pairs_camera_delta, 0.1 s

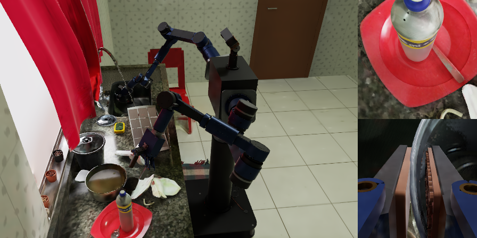R -453 -171 2368, -56 34 75, 45 -64 62, 7. L -170 214 1243, -46 87 18, -59 -45 67, 74. Base. Camera 1360, 0 -83 -56

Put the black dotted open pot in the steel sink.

R: position x=-1 y=+38 z=+28 rotation rx=+0.1 ry=+0.0 rz=+0.0 grip=-7 | L: position x=+0 y=+0 z=+0 grip=+1 | base forward=+0 left=+0 turn_left=+0.0
